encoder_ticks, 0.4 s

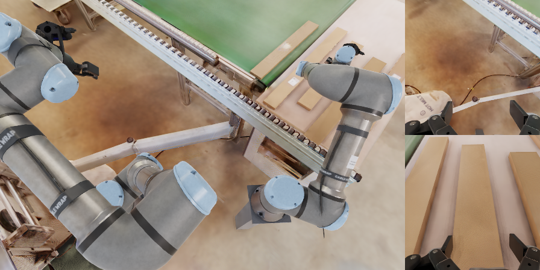R joints -114 -144 -74 -14 77 17, 740 -842 41, 46 -45 -77, -71 -71 0, 87. L joints -44 -53 -111 -87 71 41, 367 368 423, 46 1 -89, 2 -100 0, 88. Camera -166 -24 962, 48 -1 -88, -4 -100 -1
755,404,1209,1889,2923,2237,87,1552,1448,787,1062,2857,2518,88

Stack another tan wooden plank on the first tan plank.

660,450,1157,1909,2981,2160,88,1552,1448,787,1062,2857,2518,88
